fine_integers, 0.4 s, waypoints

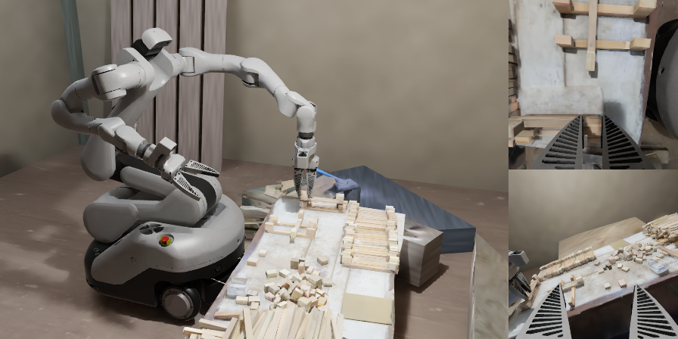R 340 -268 224, 92 1 -40, -12 -94 -31, 119. L 588 106 83, -1 7 -100, -99 -11 0, 31. Camera 1011 -1675 849, -32 88 -34, 94 34 0
34032,-26773,22399,-24463,4024,-15969,11918,58787,10610,8332,-23085,20592,824,3116

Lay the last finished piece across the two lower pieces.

34032,-26773,22399,-24463,4024,-15969,11918,59009,10564,9798,-23139,20521,726,1811
